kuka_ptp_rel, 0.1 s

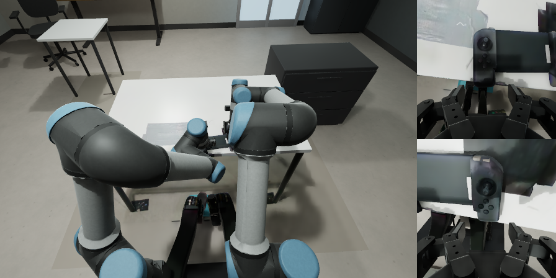R joints -185 -51 76 -90 -89 -14, 618 -164 73, -42 6 -90, 12 -99 -12, 63. L joints -221 -70 120 -160 -78 -47, 551 10 74, 38 -7 -92, 12 -99 12, 62. Camera -115 9 894, 66 -3 -75, -5 -100 -1

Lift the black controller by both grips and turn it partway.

R: PTP_REL {A1 0.03, A2 0.12, A3 1.18, A4 -1.23, A5 0.00, A6 0.02}
R: GRIP(62.0)
L: PTP_REL {A1 0.20, A2 1.45, A3 -0.35, A4 -1.14, A5 0.00, A6 0.17}
L: GRIP(62.8)
